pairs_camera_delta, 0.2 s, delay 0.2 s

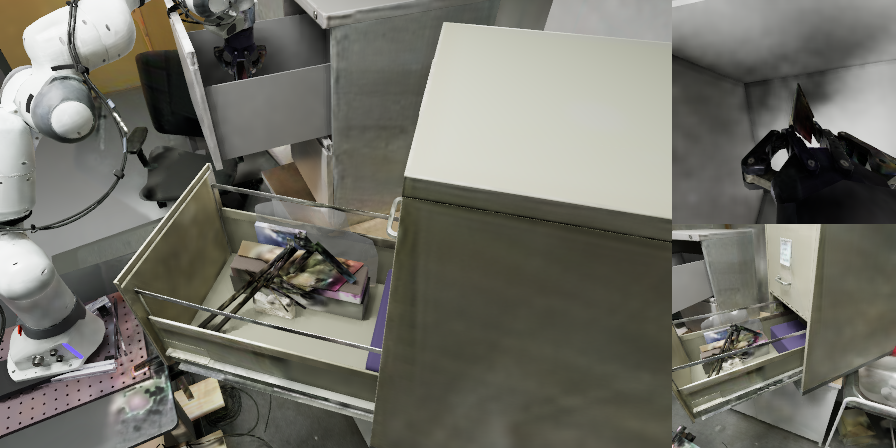R -260 -410 1200, -10 55 83, 97 -12 20, 38. Camera 1022, -1 -70 -71

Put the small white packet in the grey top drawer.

position x=-5 y=-1 z=-6 rotation rx=-1.8 ry=+1.3 rz=+0.6 grip=+12
